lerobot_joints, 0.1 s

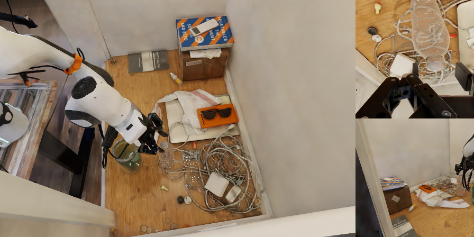R joints -7 18 -3 -126 0 177 0, 675 -111 198, 52 -9 -85, 16 99 0, 55. Camera 731 -393 946, -1 45 -89, 100 2 0
{"j1.pos": -6.5, "j2.pos": 18.4, "j3.pos": -2.9, "j4.pos": -126.4, "j5.pos": 0.4, "j6.pos": 177.5, "j7.pos": 0.3, "grip.pos": 63}

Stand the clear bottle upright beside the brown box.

{"j1.pos": -6.9, "j2.pos": 19.8, "j3.pos": -2.5, "j4.pos": -125.5, "j5.pos": 0.7, "j6.pos": 179.2, "j7.pos": 0.0, "grip.pos": 63}
